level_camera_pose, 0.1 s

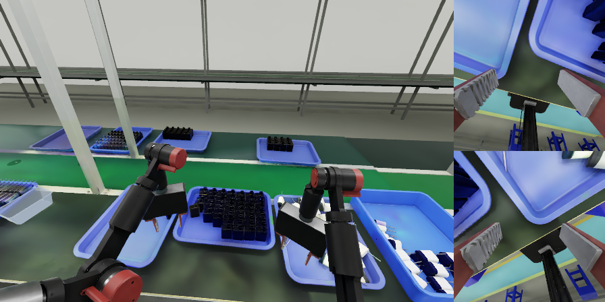R 216 583 362, 0 100 0, 77 0 -64, 70. L -194 564 447, 0 100 0, 97 0 26, 70. Base. Camera 709, 0 51 86, 100 -1 0
R554646341500600500577500436070 L451641362500600500597500526070 B500500500

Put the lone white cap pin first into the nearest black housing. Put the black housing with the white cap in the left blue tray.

B509497500
